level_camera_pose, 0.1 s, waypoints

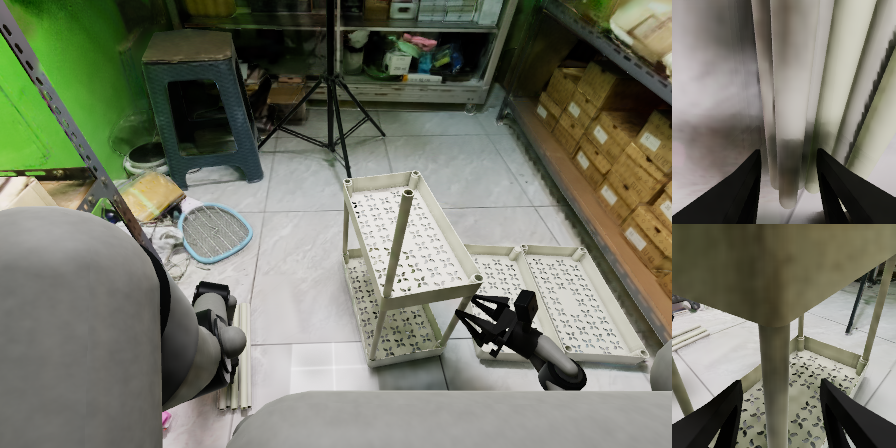R 272 605 355, -74 8 67, 67 0 74, 49. L -256 803 277, 5 97 -25, 98 0 19, 36. Base. Camera 830, 0 72 70, 100 -1 0
R568651339426508567567500574049 L436701319505597475598500519036 B500500500

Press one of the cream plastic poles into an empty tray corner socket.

R568651339426507567567500574008 L436701319505597475598500519000
